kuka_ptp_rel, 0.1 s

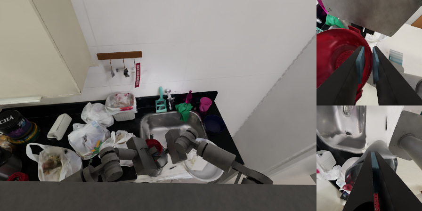R joints 127 -110 33 38 27 -58 -57, 409 -63 450, 13 28 -95, -94 -26 -21, 0. L joints -90 -99 151 -92 1 60 5, 348 2 540, 27 -58 -77, -91 -42 0, 12. Torso joints 445. Base. Camera 70 -1 1253, 64 -1 -77, 1 -100 1

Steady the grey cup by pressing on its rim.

R: PTP_REL {A1 0.74, A2 1.44, A3 -4.53, A4 0.96, A5 3.85, A6 1.12, A7 2.16}
L: PTP_REL {A1 -0.29, A2 -0.68, A3 0.00, A4 0.83, A5 0.12, A6 -0.23, A7 -0.07}
L: GRIP(0.5)
